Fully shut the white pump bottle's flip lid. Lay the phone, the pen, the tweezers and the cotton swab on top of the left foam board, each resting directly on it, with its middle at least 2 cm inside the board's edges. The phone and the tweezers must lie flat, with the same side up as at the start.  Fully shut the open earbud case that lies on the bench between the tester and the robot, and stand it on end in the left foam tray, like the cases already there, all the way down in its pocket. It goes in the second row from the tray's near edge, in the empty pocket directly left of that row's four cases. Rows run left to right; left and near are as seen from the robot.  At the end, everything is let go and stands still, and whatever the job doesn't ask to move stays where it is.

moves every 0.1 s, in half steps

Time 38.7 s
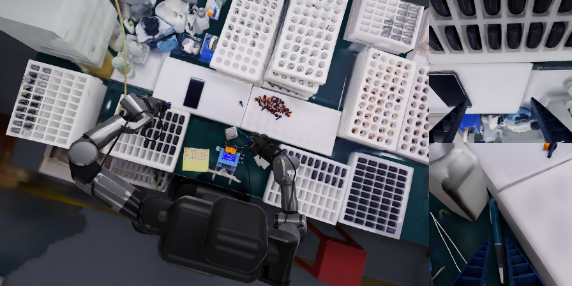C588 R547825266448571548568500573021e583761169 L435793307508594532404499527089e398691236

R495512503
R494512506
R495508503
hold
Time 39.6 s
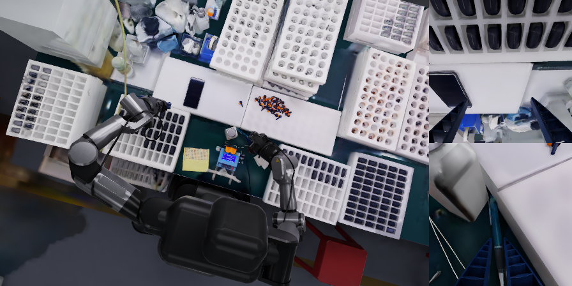C588 R546827267448571548568500573014e582761170 L435793307508594532404499527089e398691236

R500500500500500500491
R500500500500500500493
R500500500500500500495
R500500500500500500495
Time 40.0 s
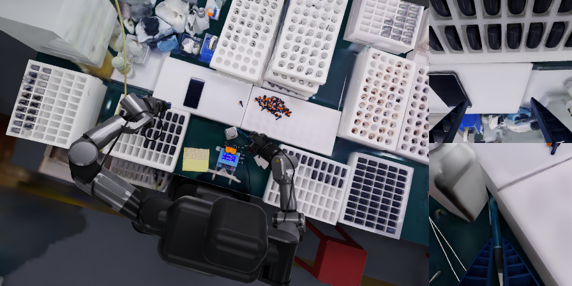C588 R546827267448571548568500573012e582761170 L435793307508594532404499527089e398691236

R500500500500500500504
hold
hold
hold
R508498494
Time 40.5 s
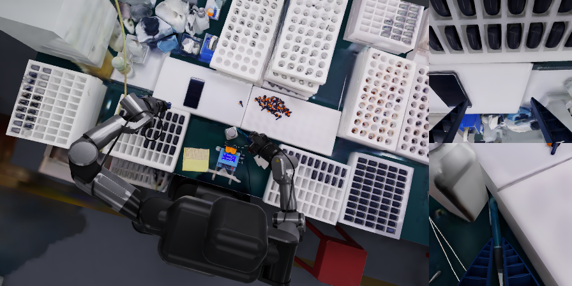C588 R546827267448571548568500573012e583761169 L435793307508594532404499527089e398691236

R516494487500498500500
R531496477500490500500
R539500472500486500500
R547486468499488498500
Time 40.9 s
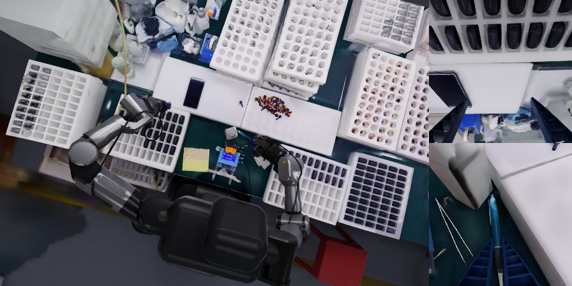C588 R551826262444570544563501578012e587759168 L435793307508594532404499527089e398691236

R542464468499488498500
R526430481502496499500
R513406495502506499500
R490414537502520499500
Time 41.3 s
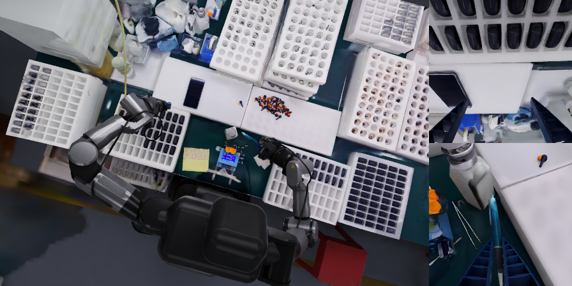C588 R556812260446571545564501577012e592756165 L435793307508594532404499527089e398691236

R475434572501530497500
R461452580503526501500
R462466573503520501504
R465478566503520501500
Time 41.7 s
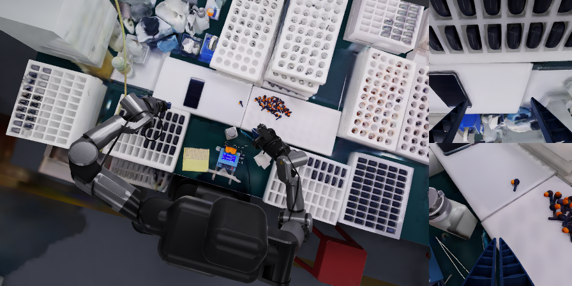C588 R551804273455571554577500564004e588758171 L435793307508594532404499527089e398691236

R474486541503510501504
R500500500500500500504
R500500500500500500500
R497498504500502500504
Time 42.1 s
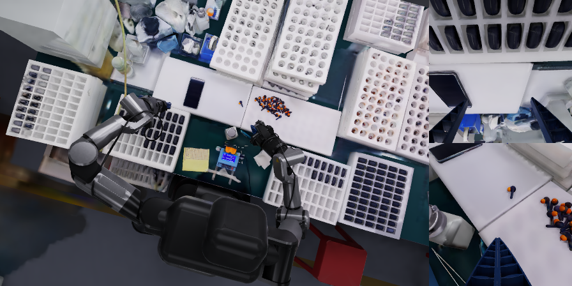C588 R548803277457571556579500561000e586759174 L435793307508594532404499527089e398691236

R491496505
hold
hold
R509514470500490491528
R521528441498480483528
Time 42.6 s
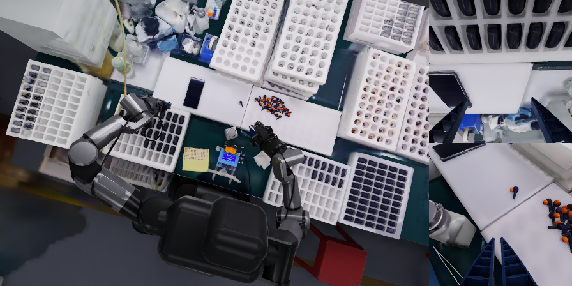C588 R549804274457572555576497564016e586759173 L435793307508594532404499527089e398691236

R527538431495474478519
R524536439497472477500
R524546447498476479500
R527556449497478481500
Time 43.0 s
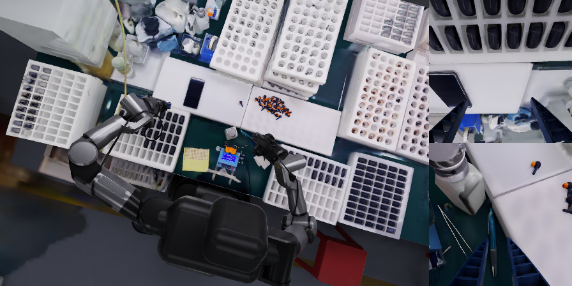C588 R554812263459579546562487577027e592757168 L435793307508594532404499527089e398691236

R517538468496488488500
R510514488
hold
hold
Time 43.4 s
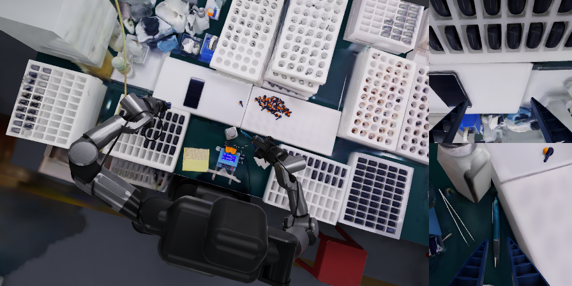C588 R555815260461581543559486580027e592756166 L435793307508594532404499527089e398691236

hold
R497520504500504500500
R495534507500508500500
R490538503498508501500
R494526501
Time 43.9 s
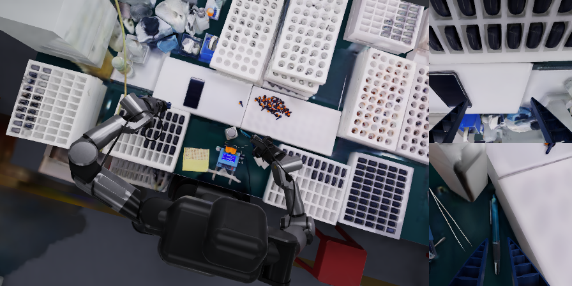C588 R554820262463581545562486577027e590758166 L435793307508594532404499527089e398691236

R495522503
R496520505
R494516506501502502500
R496514505
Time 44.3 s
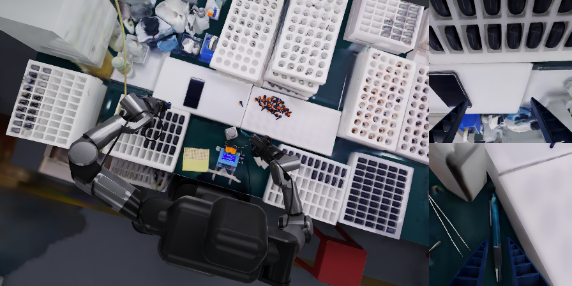C588 R554824263463581546563486576027e588759167 L435793307508594532404499527089e398691236

R496514502
R496514502
R496514505
R496510505
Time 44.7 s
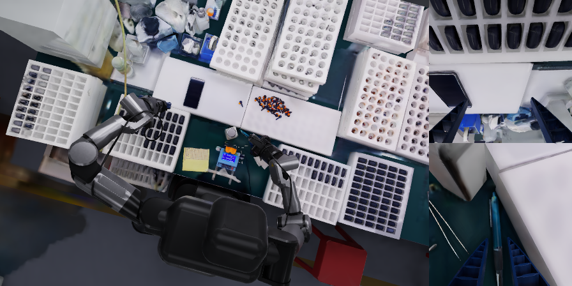C588 R553826263463581546563486576027e587759168 L435793307508594532404499527089e398691236

R496506502
R498502501
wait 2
R501502502500500500494
R501502502500500500494
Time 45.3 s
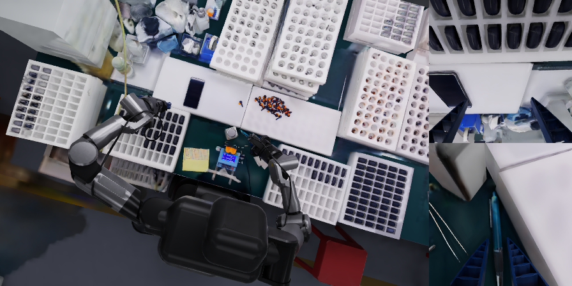C588 R553827263463581546563486576025e587759168 L435793307508594532404499527089e398691236

R500500500500500500488
R498500501500500500488
R500500500500500500490
R500500500500500500493
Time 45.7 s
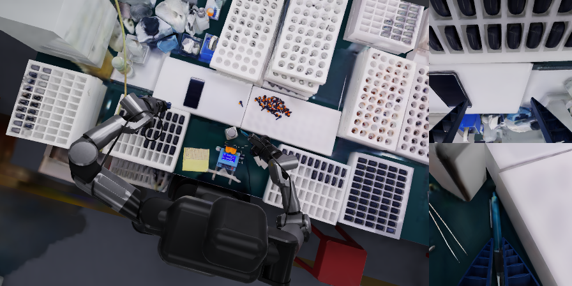C588 R553827263463581546563486576012e587759168 L435793307508594532404499527089e398691236

R500500500500500500493
R500500500500500500495
R503496489500500500504
R508490480
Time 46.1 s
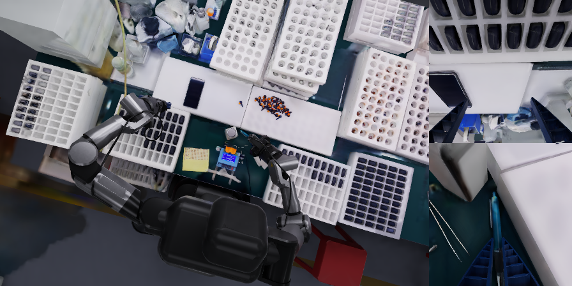C588 R553826262463581546563486576011e587759167 L435793307508594532404499527089e398691236

R511448474
R510408476
R494400519500512500500
R481416553499524503500
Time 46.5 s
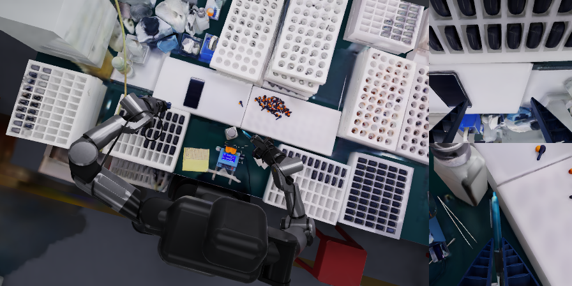C588 R553811262465582546568488572011e590758167 L435793307508594532404499527089e398691236

R464440572501522506500
R465466571500520504500
R465482566497520504500
R473488544499512503500e491494546
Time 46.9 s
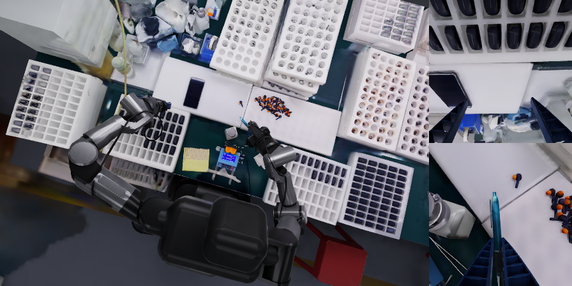C588 R547804275470581551579491561011e582759179 L435793307508594532404499527089e398691236

R470492541499510503500e491492543
R468498551496516502500
R453494561497518504500
R469496539499510503500
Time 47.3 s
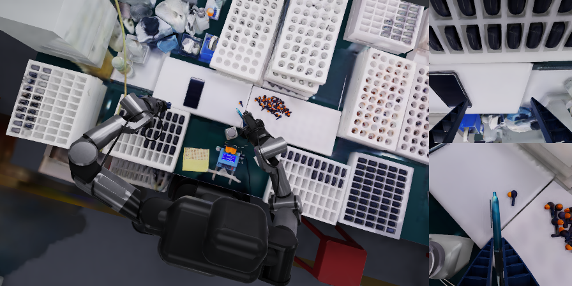C588 R540804284474581552585494552011e577758189 L435793307508594532404499527089e398691236

R467500536499510503500e484488538
R462504548497518504500e479482550
R449500557499518503500
R466498539501510502500
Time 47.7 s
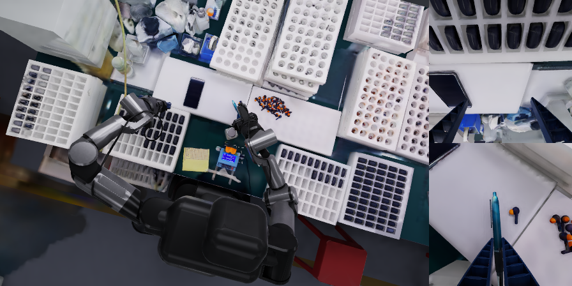C588 R533804293478581554590496542011e572756197 L435793307508594532404499527089e398691236

R464504535499510503500
R463510545496516502500e475472552
R449506550497514504500e475464559
R469502539500508500500
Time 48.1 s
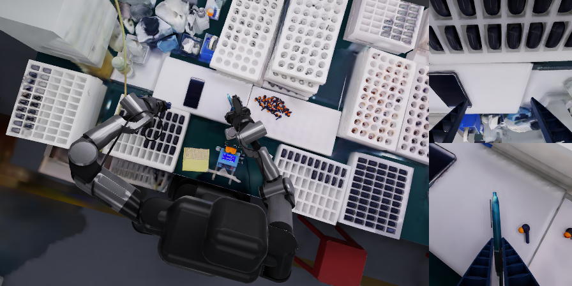C588 R525806301481582555594499533011e566751206 L435793307508594532404499527089e398691236

R477512526500506500500
R483520518500506500500
R484522513e499478523
R486518512498504501500e507476526
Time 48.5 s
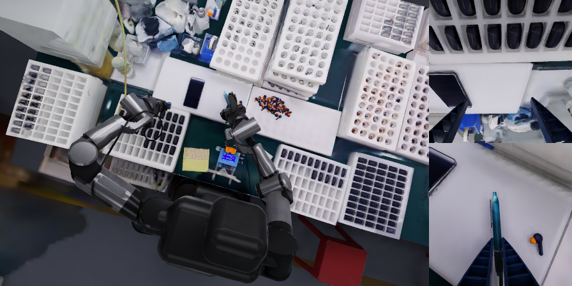C588 R521810304482582555596501530011e563748210 L435793307508594532404499527089e398691236

R500514513
R497510511
R492510506500502500500
R492508506e501484515
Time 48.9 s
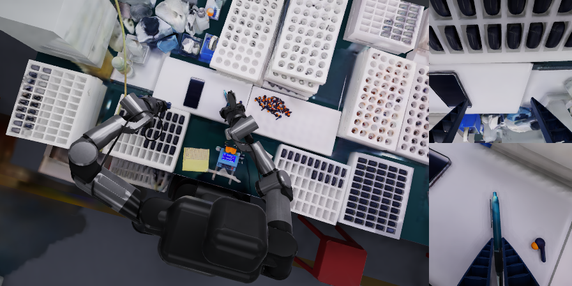C588 R520812306484582555596500528011e562746212 L435793307508594532404499527089e398691236

R492508506e504482516
R500508509501502497500
R500506504
hold
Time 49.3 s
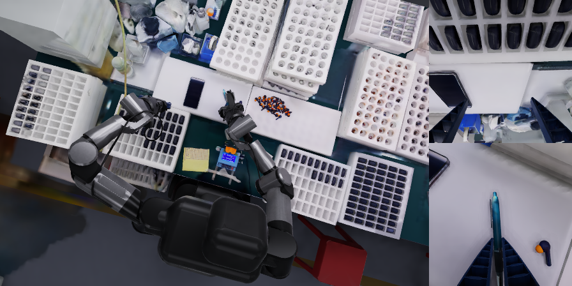C588 R519813307485582555596500527011e561744214 L435793307508594532404499527089e398691236

Re507492505
Re507492505
R504500503
hold
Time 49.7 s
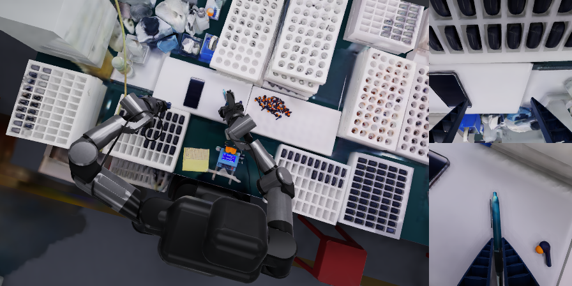C588 R519813307485582555596500527011e562743215 L435793307508594532404499527089e398691236

hold
hold
hold
hold
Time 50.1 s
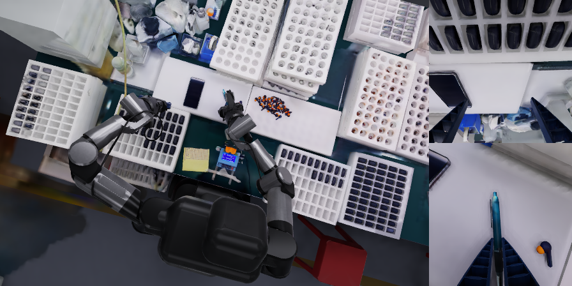C588 R519813307485582555596500527011e562743215 L435793307508594532404499527089e398691236

hold
hold
R502500499500500500514
R502500499500500500512
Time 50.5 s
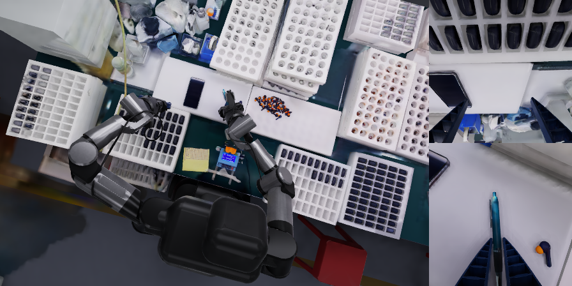C588 R519813308485582555596500527019e562743215 L435793307508594532404499527089e398691236

R500500500500500500508
hold
hold
hold
R509472486501496502500
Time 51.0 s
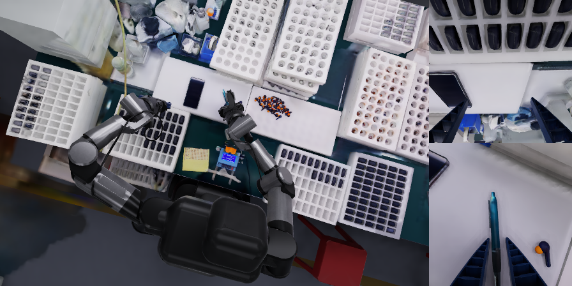C588 R519813308485582555596500527023e562743215 L435793307508594532404499527089e398691236

R519446472501492502500
R529452469503480501500
R527470470504466503500
R531486472503462505500
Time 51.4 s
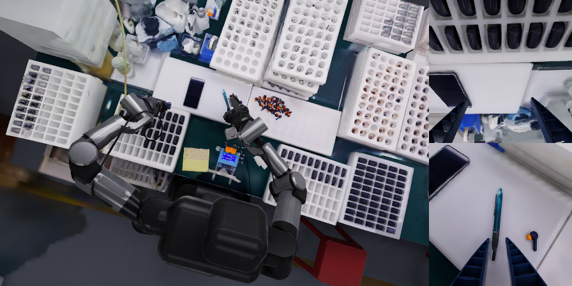C588 R523805300472581552589502545023e576743211 L435793307508594532404499527089e398691236

R530490475505464504500
R528494476504464503500
R526496477504464503500
R529498478505466504500
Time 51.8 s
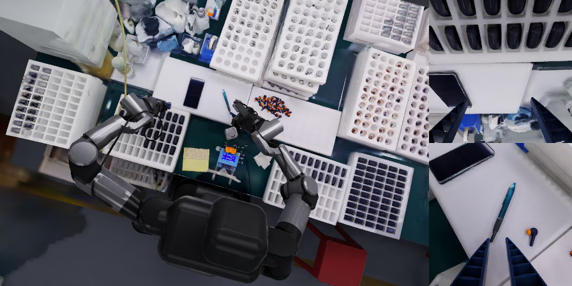C588 R527803295456578544573503568023e586741207 L435793307508594532404499527089e398691236

R530500475503464505500
R534502470502464504500
R536500469504466503500
R539500463502466504500
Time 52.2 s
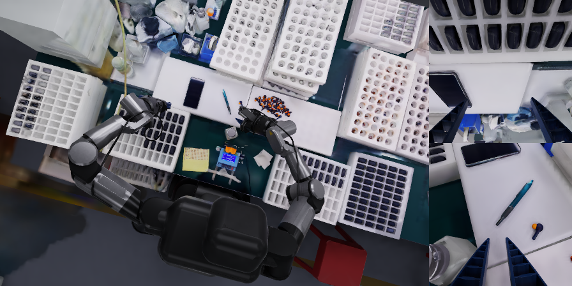C588 R532803288443576532551503586023e592739205 L435793307508594532404499527089e398691236

R542502455502464504500
R549504440502464504500
R552510424502466504500
R542524418502466504500
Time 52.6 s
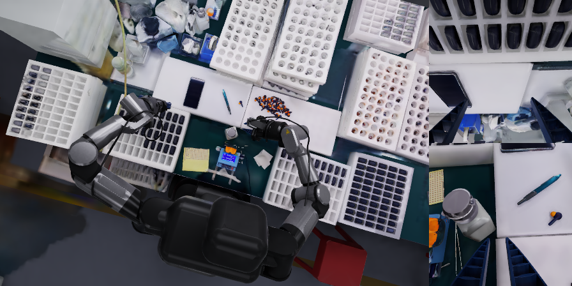C588 R541805275434573516526502597023e596738201 L435793307508594532404499527089e398691236

R524534417502466504500
R505540425502468504500
R495544432502472504500
R487546434500474504500
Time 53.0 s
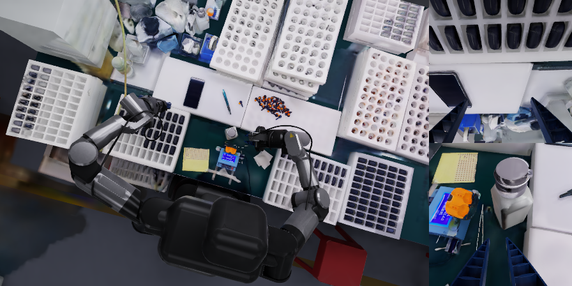C588 R542812261430571502503500600023e597741197 L435793307508594532404499527089e398691236

R484546432500472504500
R490528460499484503500
R495510487
hold
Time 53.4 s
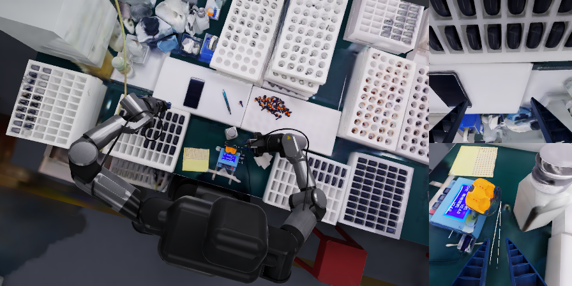C588 R540817254429570495494500600023e595744196 L435793307508594532404499527089e398691236

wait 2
R488516502
R479530502
R478532501
R485520501
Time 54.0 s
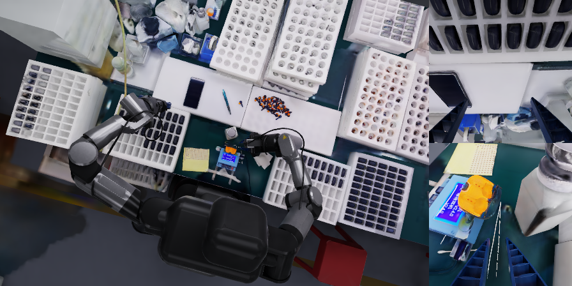C588 R537822254429570495494500600023e592746197 L435793307508594532404499527089e398691236

R489516501
R489516501
R491516500
R494514501e498496505
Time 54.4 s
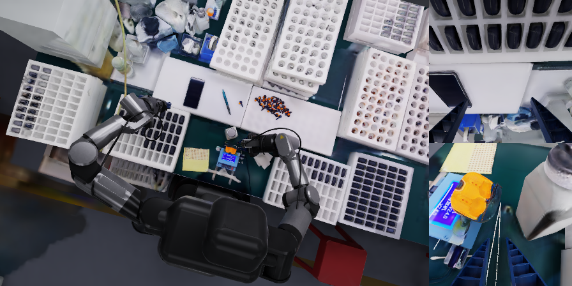C588 R534825254429570495494500600023e590747198 L435793307508594532404499527089e398691236

R494512501e501496506
R498512501
R496510500
R494508501
